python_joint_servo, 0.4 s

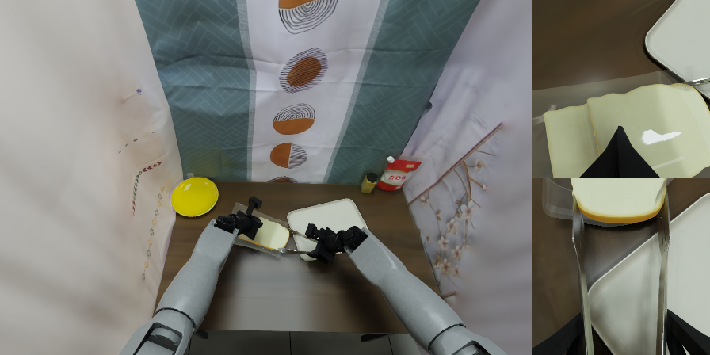R joints -10 -21 31 64 15 -15 44, 525 -124 63, 23 50 -84, 92 -40 1, 61. L joints 14 10 -22 -54 1 21 29, 616 80 83, 46 -51 -73, -62 -77 15, 0. Torso joints -30. Base. Camera 159 59 1003, 59 -1 -81, -1 -100 1
right.servo_j([-0.180, -0.368, 0.548, 1.111, 0.259, -0.262, 0.764])
right.gripper.move(0.061)
left.servo_j([0.242, 0.171, -0.378, -0.950, 0.012, 0.359, 0.514])
left.gripper.move(0.000)
torso.move(-0.030)
base.move(0.000, 0.000, 0.000)

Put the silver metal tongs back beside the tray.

right.servo_j([-0.187, -0.360, 0.551, 1.098, 0.261, -0.264, 0.768])
right.gripper.move(0.020)
base.move(0.000, 0.000, 0.001)
